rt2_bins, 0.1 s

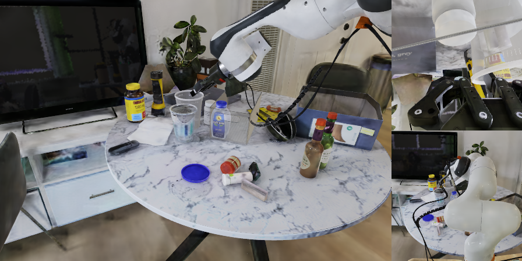R 902 -21 133, 69 27 -67, -27 96 11, 31. Camera 152 596 460, 69 -56 -46, -63 -77 1

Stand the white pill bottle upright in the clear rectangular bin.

0 128 128 132 128 128 128 164
